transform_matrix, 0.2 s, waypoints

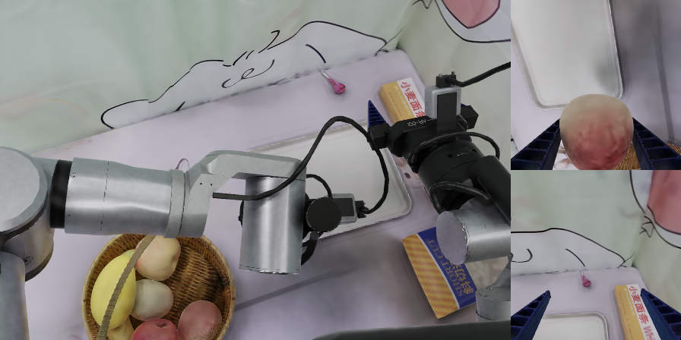R 530 -227 206, 94 14 -32, 15 -99 2, 103. L 360 -14 125, 24 -15 -96, -97 -1 -25, 71. Camera 142 45 866, 39 -3 -92, -7 -100 0
right matrix: 0.314 0.153 0.937 0.530 0.066 -0.988 0.140 -0.227 0.947 0.018 -0.320 0.206; gripper: 0.103
left matrix: -0.025 -0.969 0.245 0.360 -0.988 -0.013 -0.151 -0.014 0.149 -0.246 -0.958 0.125; gripper: 0.071

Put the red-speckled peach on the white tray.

left matrix: -0.106 -0.961 0.256 0.382 -0.981 0.058 -0.186 -0.038 0.164 -0.271 -0.949 0.115; gripper: 0.030
